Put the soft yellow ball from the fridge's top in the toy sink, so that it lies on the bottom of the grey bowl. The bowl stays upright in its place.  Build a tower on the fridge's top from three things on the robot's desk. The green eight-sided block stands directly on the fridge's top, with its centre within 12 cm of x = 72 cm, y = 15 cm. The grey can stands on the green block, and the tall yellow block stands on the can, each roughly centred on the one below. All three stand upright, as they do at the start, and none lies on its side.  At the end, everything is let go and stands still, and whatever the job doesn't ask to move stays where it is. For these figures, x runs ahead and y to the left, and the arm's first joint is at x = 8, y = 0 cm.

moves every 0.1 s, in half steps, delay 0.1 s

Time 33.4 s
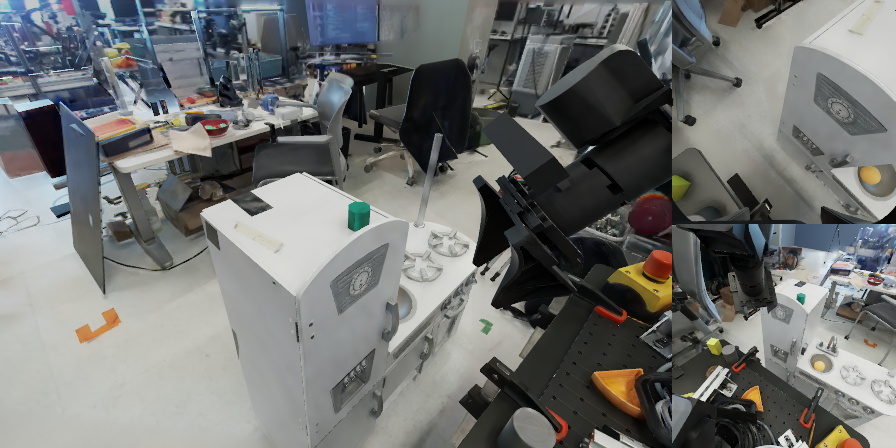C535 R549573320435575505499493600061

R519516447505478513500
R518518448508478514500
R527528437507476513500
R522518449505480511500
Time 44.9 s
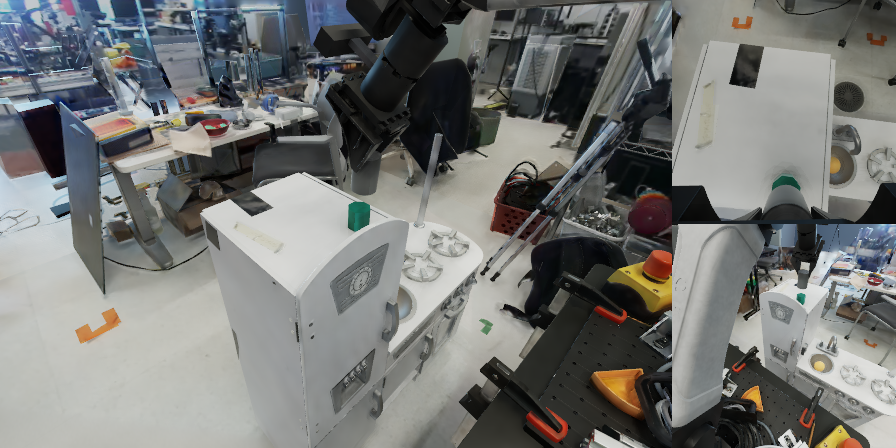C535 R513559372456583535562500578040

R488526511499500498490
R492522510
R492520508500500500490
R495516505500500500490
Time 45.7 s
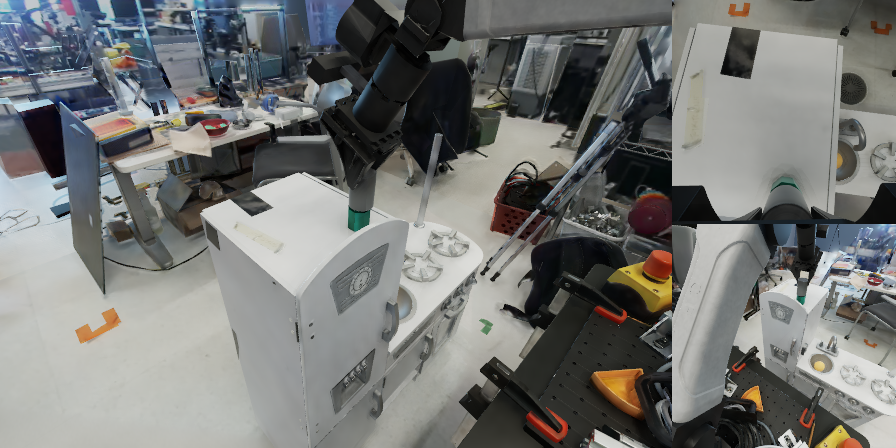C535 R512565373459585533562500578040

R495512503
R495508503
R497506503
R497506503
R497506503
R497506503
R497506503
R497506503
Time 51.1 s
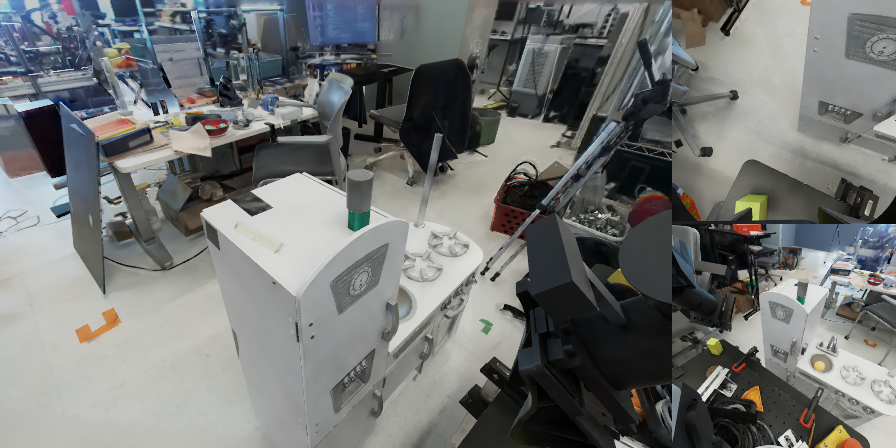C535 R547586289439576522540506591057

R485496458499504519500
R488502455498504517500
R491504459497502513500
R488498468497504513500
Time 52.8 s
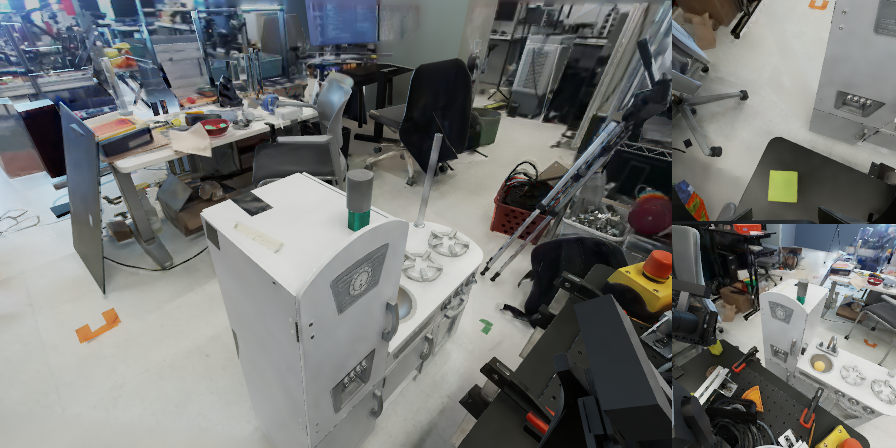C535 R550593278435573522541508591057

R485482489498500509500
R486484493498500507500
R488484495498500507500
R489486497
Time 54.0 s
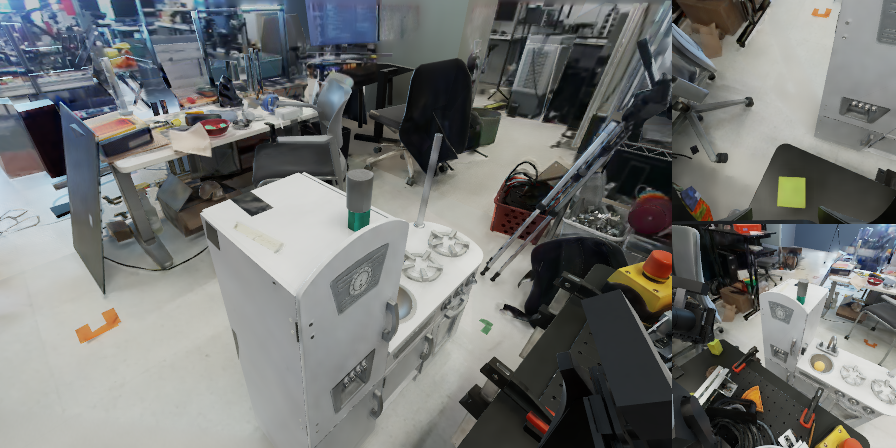C535 R548591277432570521540511591057

R491516506502502493495
R480530511503506489495
R472552518506508482500
R475572525508510475500
R490572523508508475500
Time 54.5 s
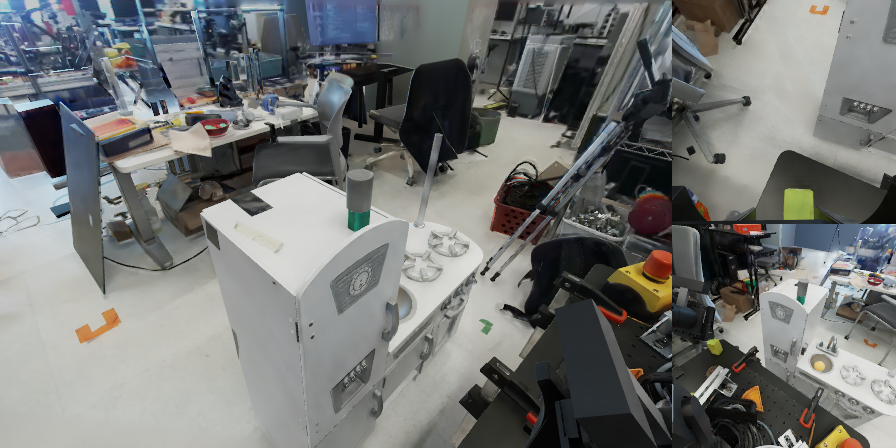C535 R543595277437573525543507590050

R498564517507506478500
R507552513506504482500
R511546512504502484500
R516536512503502487460
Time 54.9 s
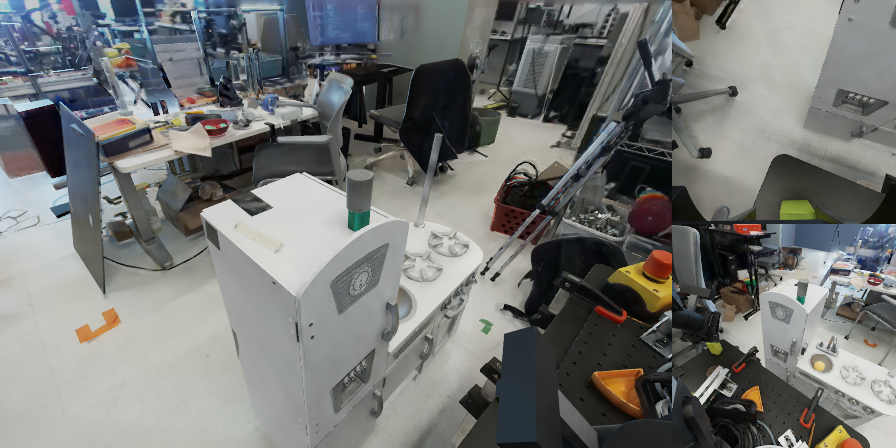C535 R540602278442577527545503589050

R516526512503502489460
R513520509502502491462
R515520509502502491473
R517520508502502491474
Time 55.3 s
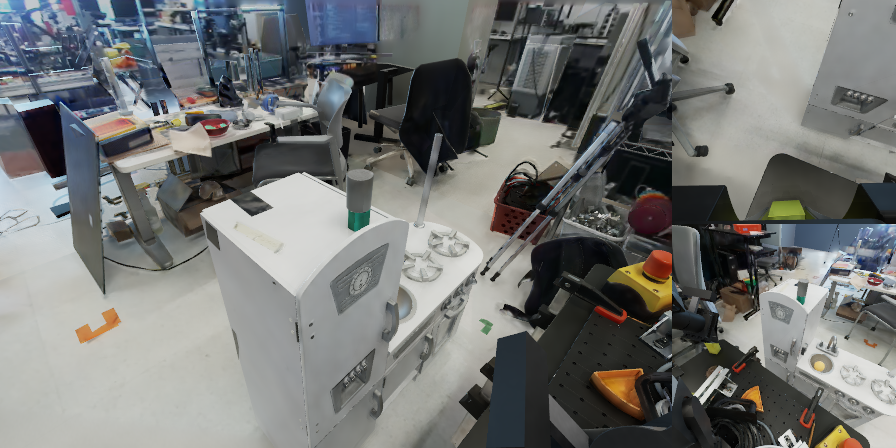C535 R540603278443577527545502589027

R517520510502502491474
R515498509502502491490
R513478509502502491490
R513446509502500493490
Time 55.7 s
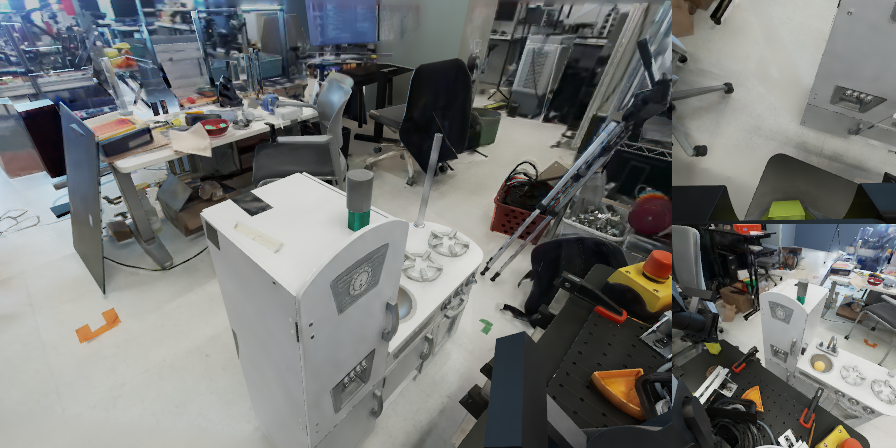C535 R541603279444578528546501589027

R508416506
R499408502
R496422501
R507458502
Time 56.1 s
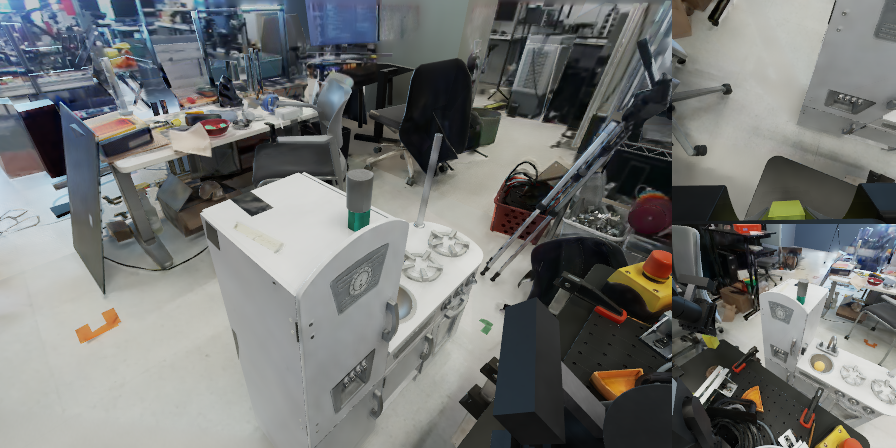C535 R540593279444578529546501589027

R518486506502498493490
R518494506500498494490
R509490504
R504488501
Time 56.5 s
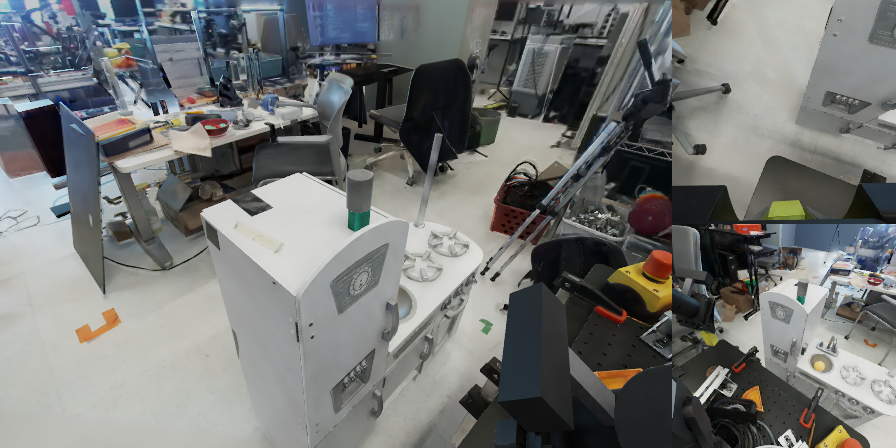C535 R541591280446579529547499588027

R502488499
R501488498
R499492498
hold
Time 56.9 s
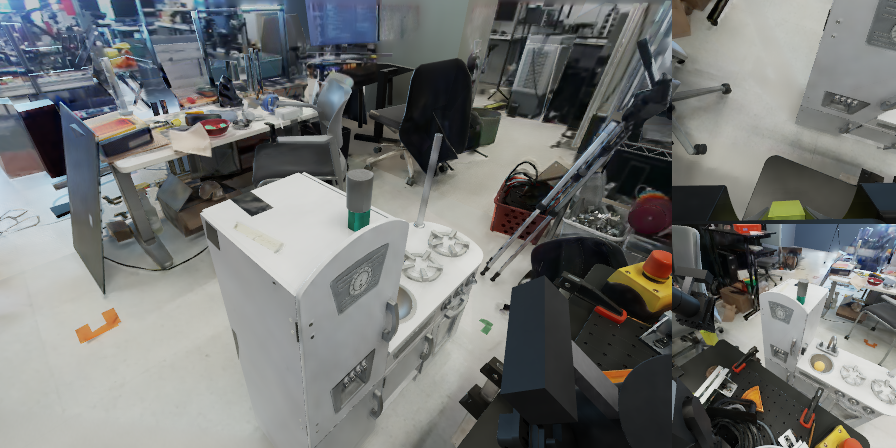C535 R541589280445579528546500589027

R504502499
R504504499
R504502501
R502502499
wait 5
R499500502
R489496507
R473486515500502500490
R451474527500504500490
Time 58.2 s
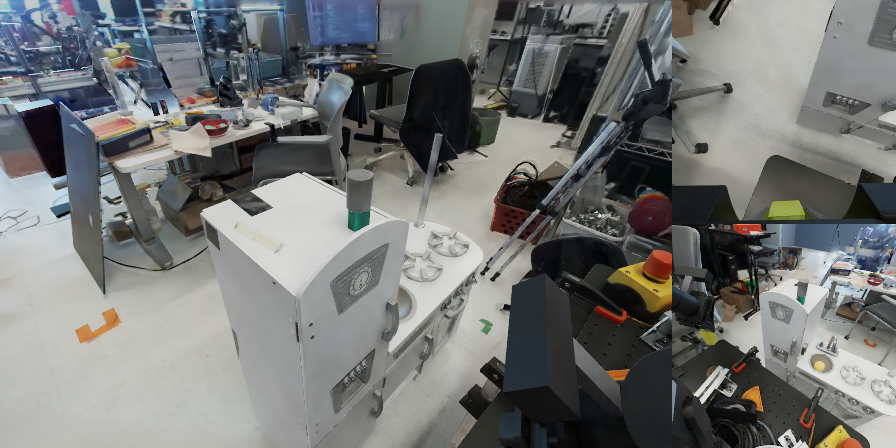C535 R541589280446579528546500589027

R427460537500506500490
R414456549500506500490
R415456563
R421456578498504494490
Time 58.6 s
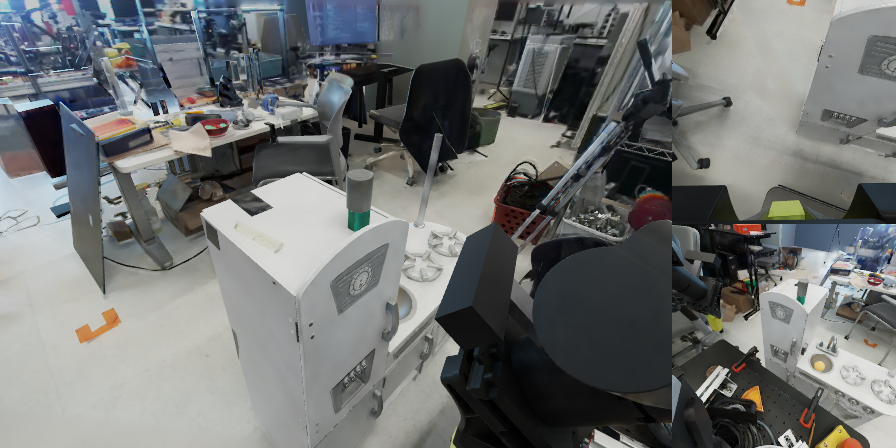C535 R528580289445578531551502586027

R423454594500502492490
R424448606500502492490
R432446619500502492490
R444446628500500492490
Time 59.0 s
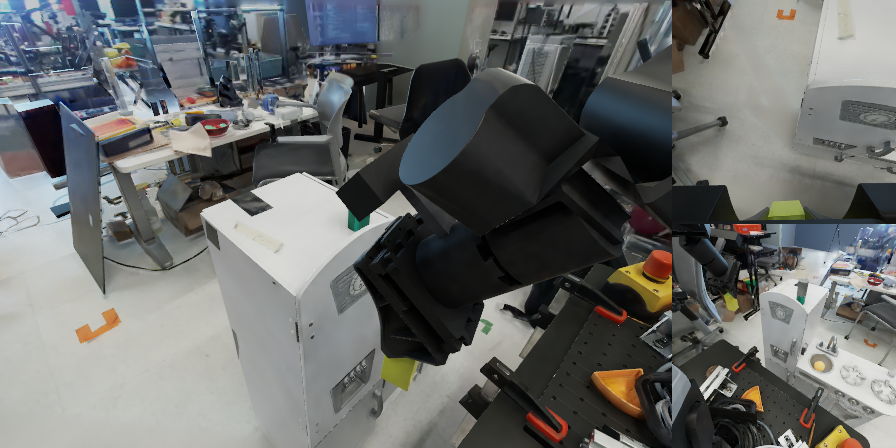C535 R513569307446577534556503583027

R457448637500500492490
R473450643499500490490
R486454644499500490490
R497456641500498492490
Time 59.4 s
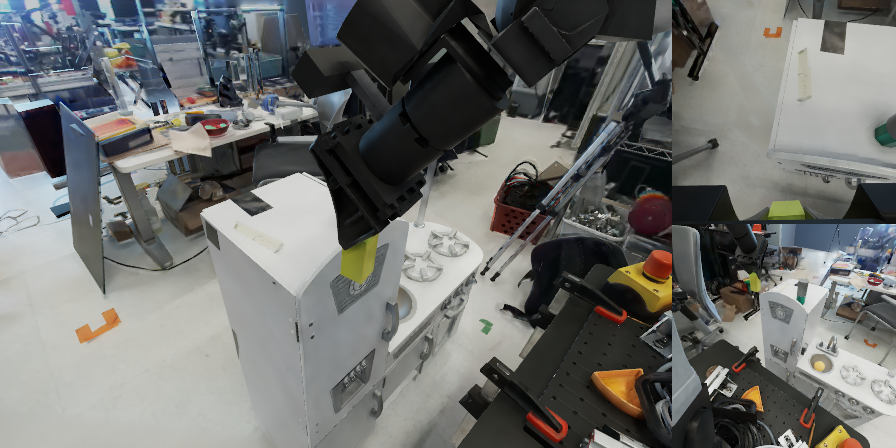C535 R506556333446576537560503580027

R510462634500498492490
R520468625500498492490
R526474615500498492490
R530482602500498492490
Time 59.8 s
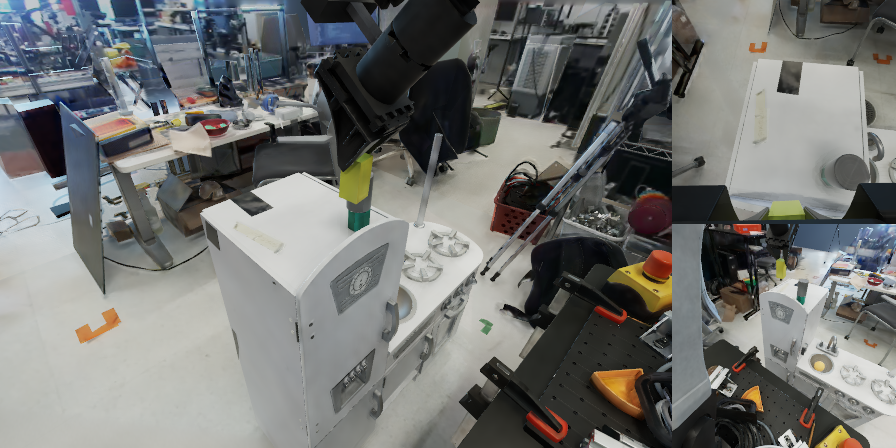C535 R508545357447574542563502578027

R530488585500496492490
R528496567500496492490
R521504548498496492490
R512512530497496495490
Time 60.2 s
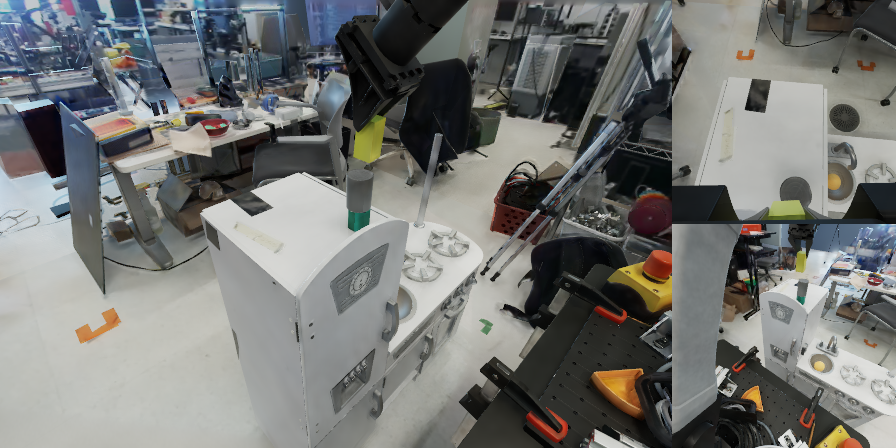C535 R514539370448573544564500577027

R504520514497496495490
R497522505497496495490
R492522502
R491520504
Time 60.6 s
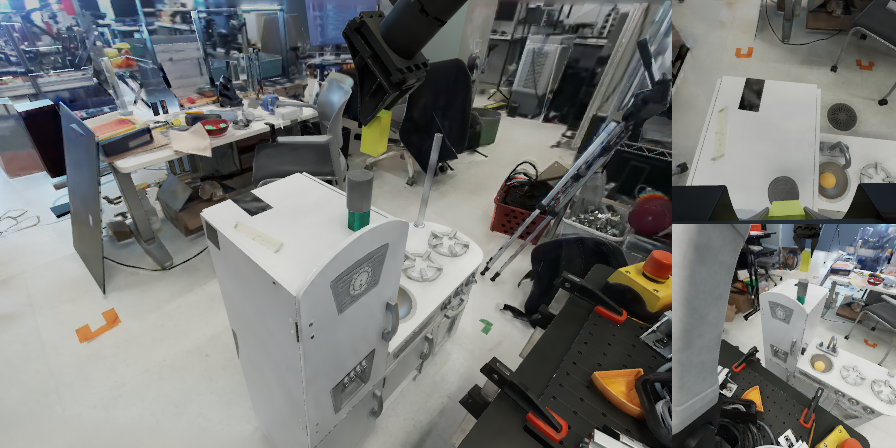C535 R515539371448574542563500577027

R491518504
R489516507
R493514504
R495510503
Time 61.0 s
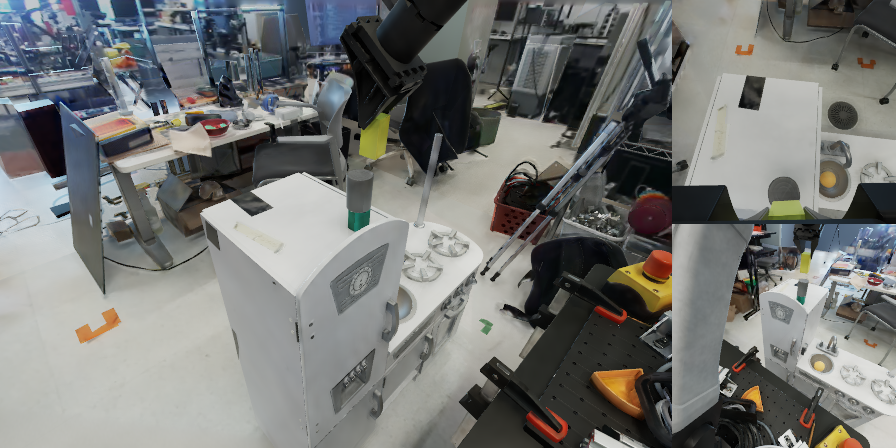C535 R514541372449575542563500578027

hold
hold
hold
hold
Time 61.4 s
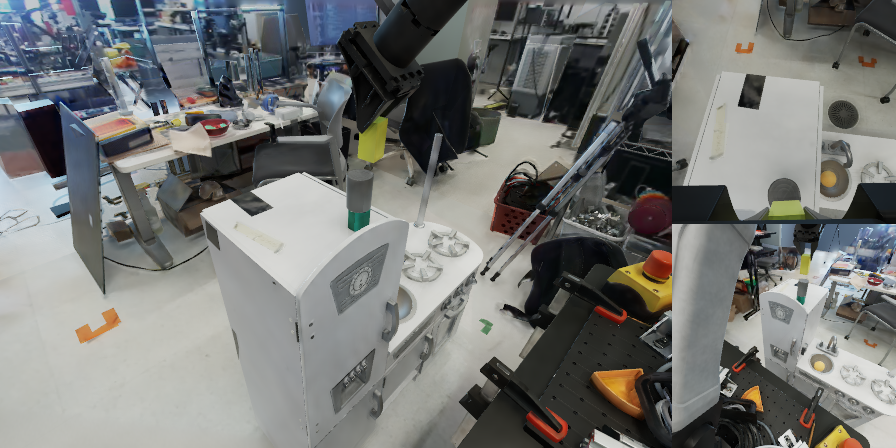C535 R514542372449575541563500578027

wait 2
R489512507
R480520511
R475528515
R482524511
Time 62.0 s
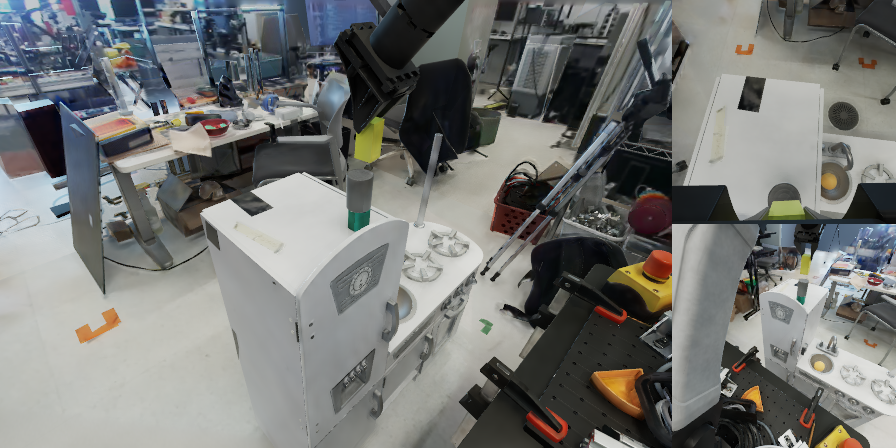C535 R512544373449575541563500578027

R490522509
R493514506500500500490
R493514506
R491518504500500500490
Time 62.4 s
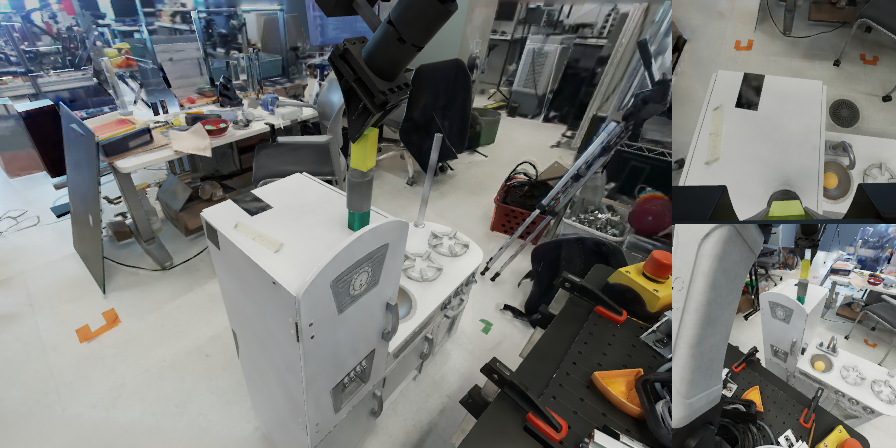C535 R511547374450577541563500578027

R491520504
R493524504499500498490
R493522506
R495518505
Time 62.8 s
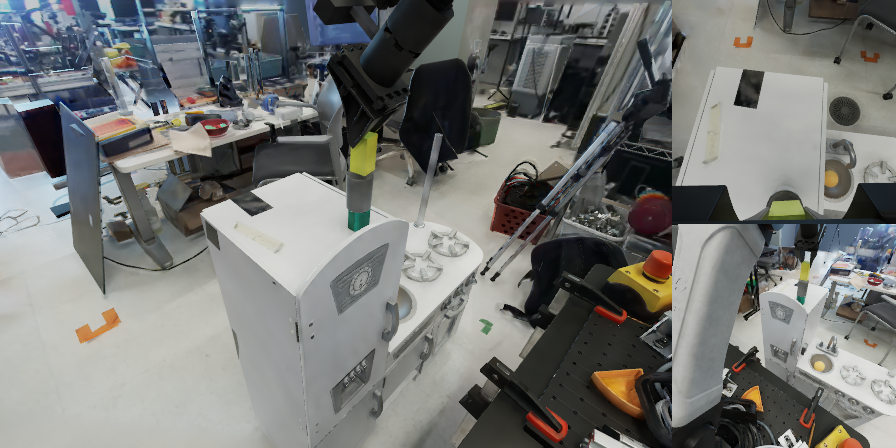C535 R511549374451577540563500578027

R495512505
R495508505
R495508503
R495508503
R495508503
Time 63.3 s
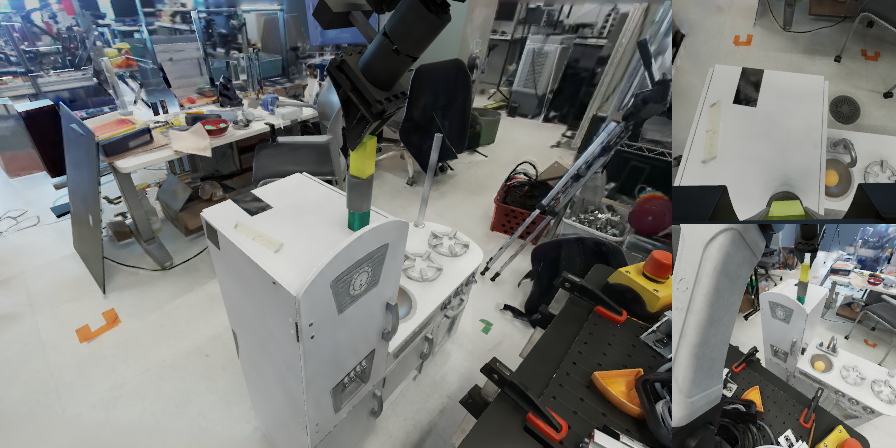C535 R511550374451578540563499578027

R497510503
R501508502
R501506502
R504506499
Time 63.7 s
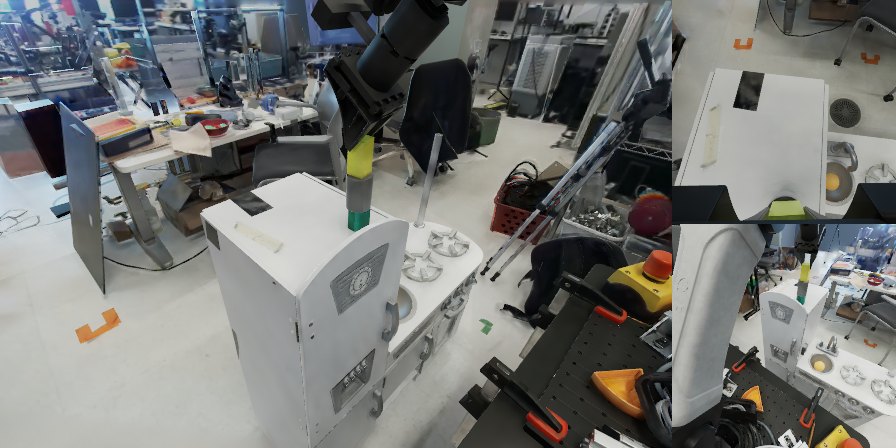C535 R510550375450577540562500578027

R503506497
R503506497
R505506497
R505506497
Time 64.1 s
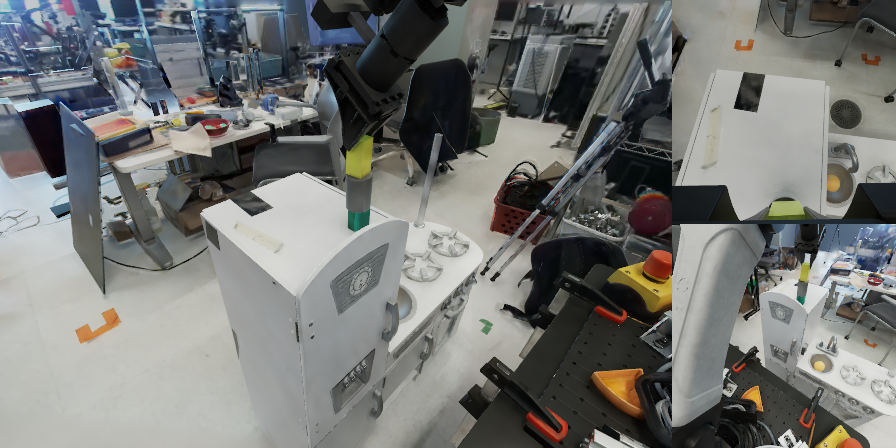C535 R510550375450576540562500578027

R505506497497500497526
R505506497497500497526
R505484495500500500525
R505460495503500505505
R517432487504500509500
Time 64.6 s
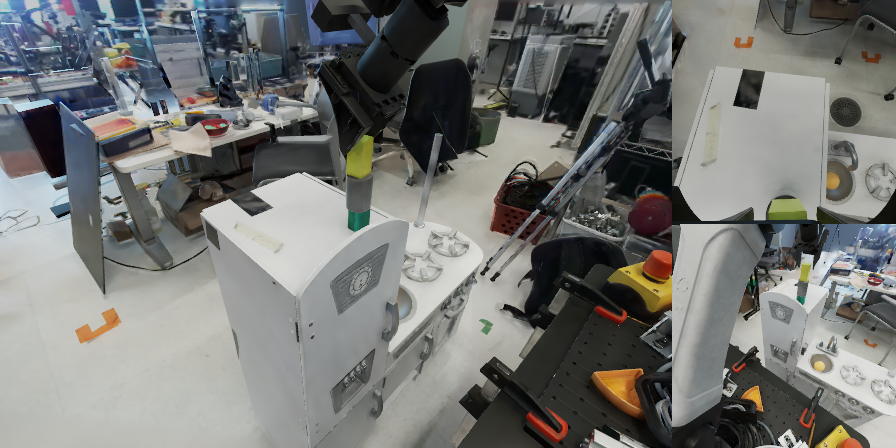C535 R510551374450577540562500578054

R529404478507500513500
R537394474509500512522
R533384475510500516522
R519400487510500516512
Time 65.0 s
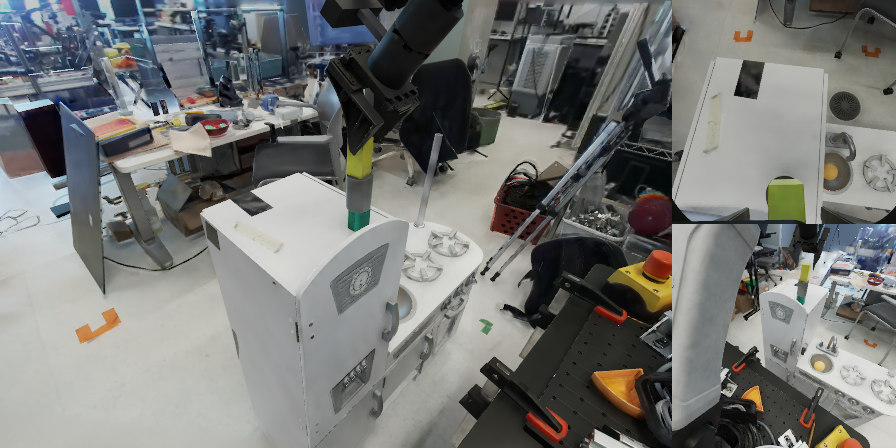C535 R515547371451578539562500578068

R511430493507500513500
R503456495506500509500
R503464497504500507500
R501460498506500507500
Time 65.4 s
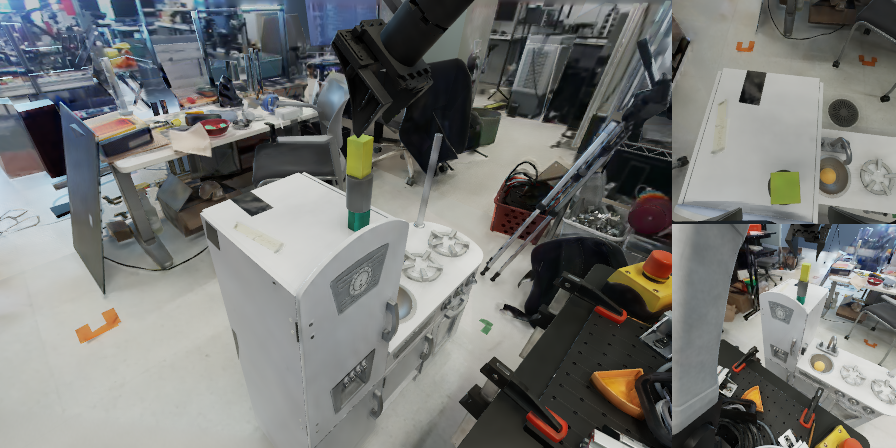C535 R516542370449576541562500578074

R500452500506502509500
R498452501506500509500
R499454502506500509500
R498462501504500509500
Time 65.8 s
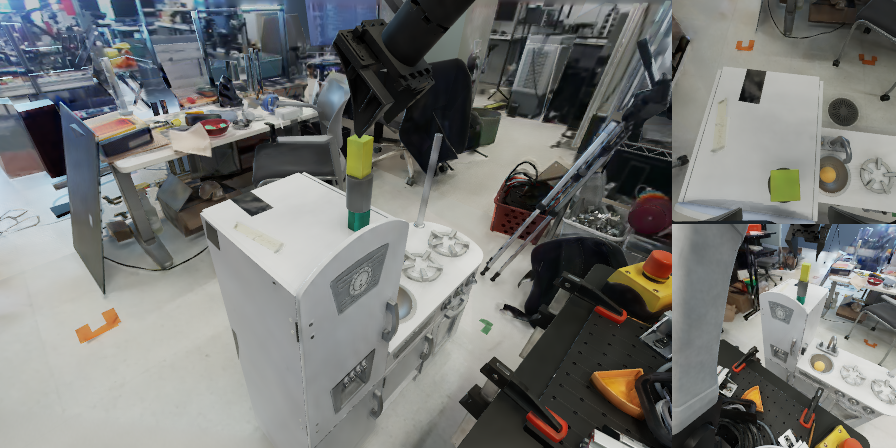C535 R516540370449576541562500578074

R499478498
R498496501
R496510501
R497514503
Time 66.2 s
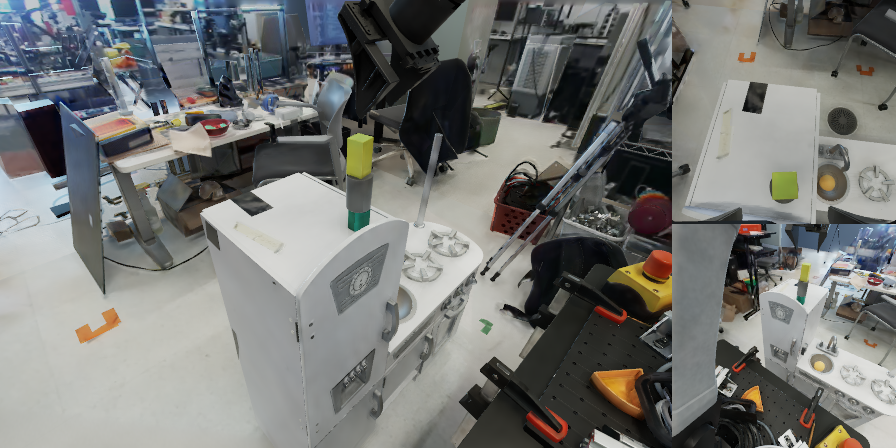C535 R517535370446572543562500578074

R497514503
R497514503
R496514501
R496514501
R496514501
R496512501
R497512503
R497512503
R499510502
R498504501
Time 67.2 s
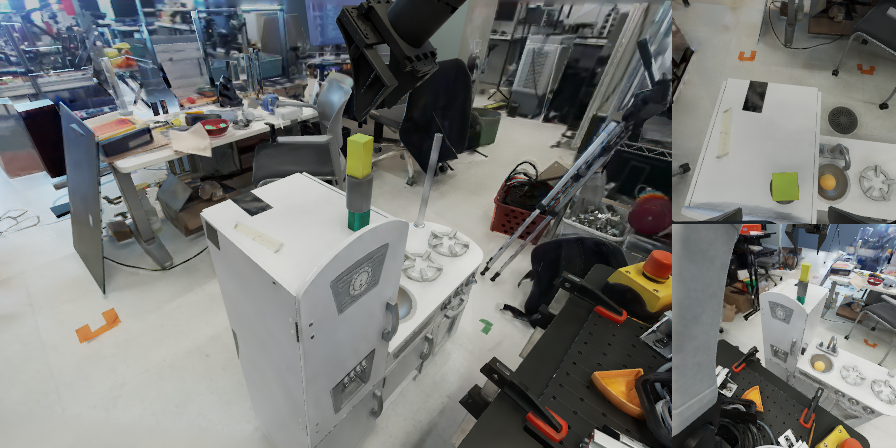C535 R516536370447573542562500578074

hold
hold
hold
hold
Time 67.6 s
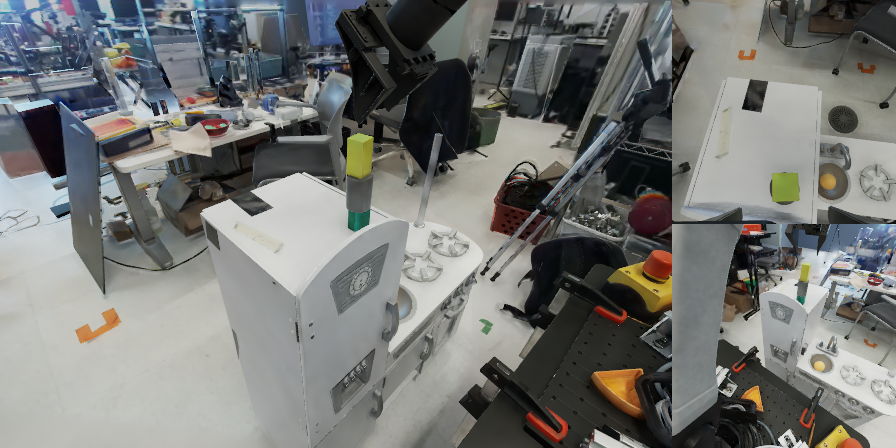C535 R516536370447573542562500578074

hold
hold
hold
hold
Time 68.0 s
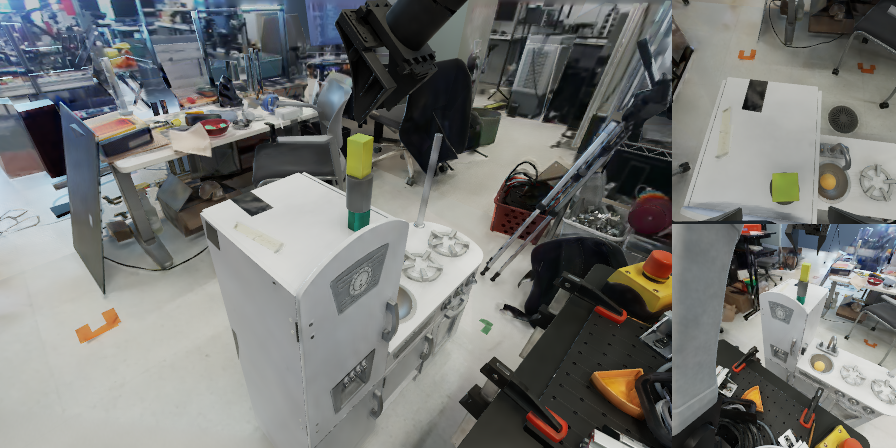C535 R516536370447573542562500578074

done
